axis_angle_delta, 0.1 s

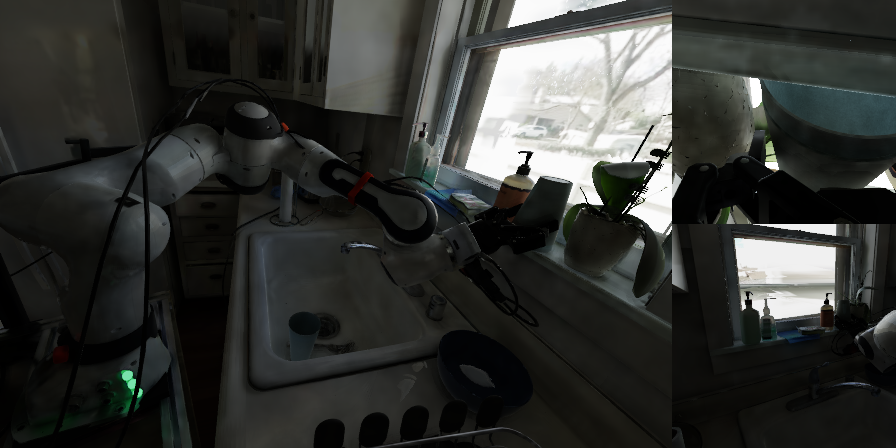R 758 -317 329, 78 -42 47, 48 88 -1, 87. Camera 85 -500 506, 55 72 -42, 82 -56 11

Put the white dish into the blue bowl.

position: 0.1 0.0 0.2; rotation: 0.80 -0.16 0.58 0.4; gripper: 8.8
